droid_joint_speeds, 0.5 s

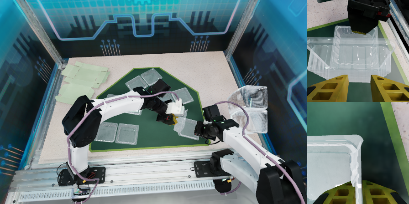R joints 11 53 20 -37 -4 33, 178 -257 19, 32 14 -94, -30 -92 -24, 5. L joints -52 113 84 -29 36 45, 213 -132 110, -20 -68 -70, -95 30 -1, 25. Camera -136 -6 824, 53 -3 -85, -6 -100 0

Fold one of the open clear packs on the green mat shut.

[-0.03, -0.01, -0.01, 0.00, -0.03, -0.02, 1.00, -0.05, 0.07, 0.08, 0.01, -0.02, -0.05, 0.73]
